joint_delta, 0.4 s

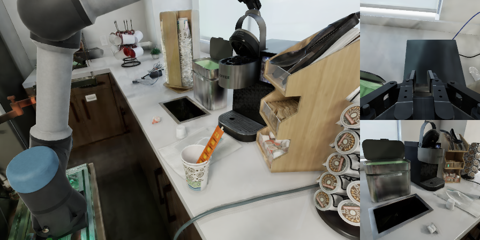R joints -187 -68 55 -117 -81 -11, 792 77 472, 66 8 -75, 12 -99 0, 20. Camera 211 -548 497, 33 80 -50, 90 -43 -9

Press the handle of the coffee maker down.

R496465541513495497500
